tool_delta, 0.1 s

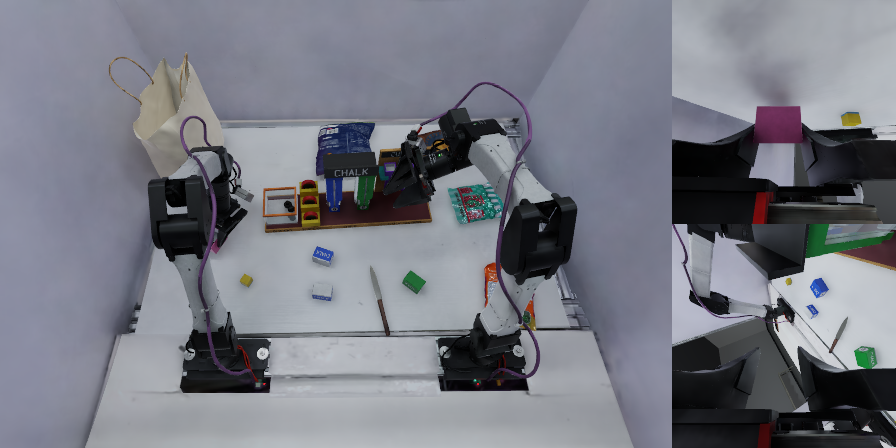R 126 705 475, -88 46 -10, 46 89 2, 59. L -345 905 474, -18 95 -24, 88 5 -47, 57. Camera 954, 0 87 49, 100 0 0

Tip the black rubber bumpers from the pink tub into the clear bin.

R500500500500500500499 L498498501498489503487
